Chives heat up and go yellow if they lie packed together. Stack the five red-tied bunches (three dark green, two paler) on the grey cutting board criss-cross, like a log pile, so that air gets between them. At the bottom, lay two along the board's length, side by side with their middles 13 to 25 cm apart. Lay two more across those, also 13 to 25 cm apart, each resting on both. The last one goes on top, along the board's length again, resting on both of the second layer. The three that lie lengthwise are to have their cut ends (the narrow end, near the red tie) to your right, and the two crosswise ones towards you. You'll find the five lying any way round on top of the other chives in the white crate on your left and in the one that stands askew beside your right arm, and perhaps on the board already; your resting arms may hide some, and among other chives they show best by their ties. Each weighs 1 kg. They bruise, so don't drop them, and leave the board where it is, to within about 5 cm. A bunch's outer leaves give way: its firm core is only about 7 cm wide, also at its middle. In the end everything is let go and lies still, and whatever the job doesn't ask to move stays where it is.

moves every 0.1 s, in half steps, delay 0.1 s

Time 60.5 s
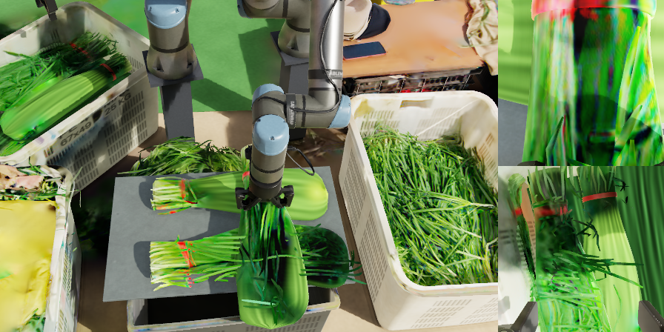C551 R349750606501600500563500422087 L518780441500600504600500508067

L500504500500500500521
L500504500500500500521
L500504500500500500522
L500504500500500500514
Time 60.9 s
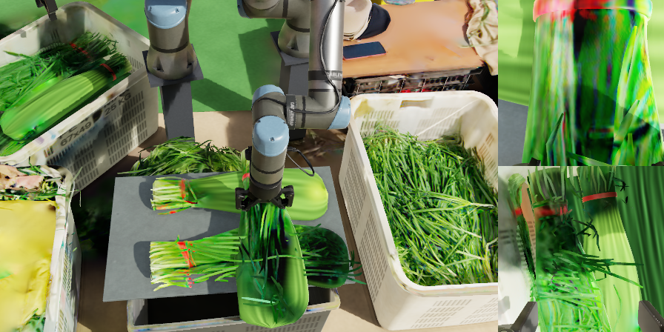C551 R349750606501600500563500422087 L519780441500600504600500508081

hold
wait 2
L500462502498500500500
L500390504492500499500
L502356506490500499500
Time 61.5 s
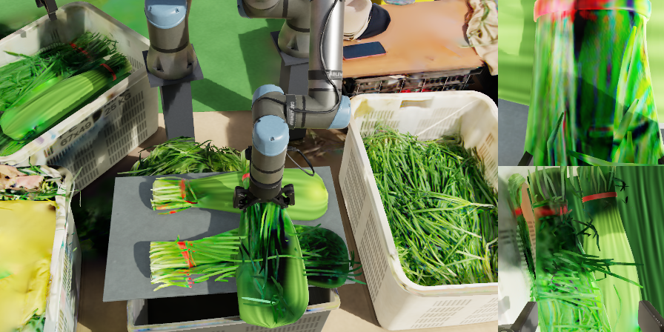C551 R349750606501600500563500422087 L519777441500600503600500508088

L500402504494500500500
L500468502
hold
hold
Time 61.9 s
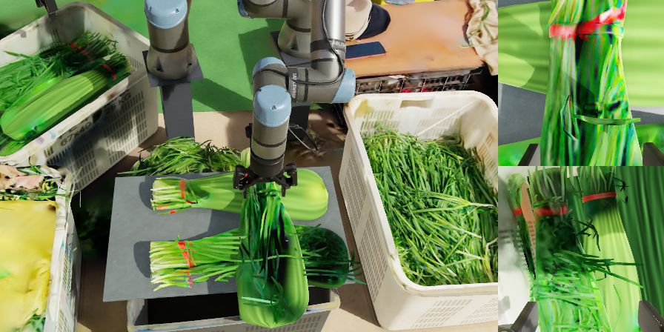C551 R349750606501600500563500422087 L519762442500600500600500508088

hold
L518496499500498500500
L568490501500488500500
L638478505500476500500
L703470518498464500500
L746462540498456500500
